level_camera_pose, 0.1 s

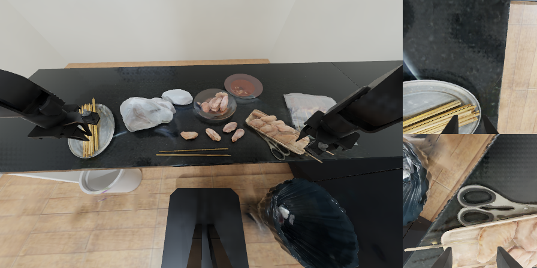R 332 329 155, 0 100 0, -61 0 79, 33. L -371 317 173, 0 100 -2, 4 -2 -100, 17. Base. Camera 478, 0 87 50, 100 0 0
R583582289500600500439500579033 L407579293500600498504498400017 B500500500

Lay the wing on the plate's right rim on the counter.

R583582288500600501438499579033 L407579293500600498504498400018
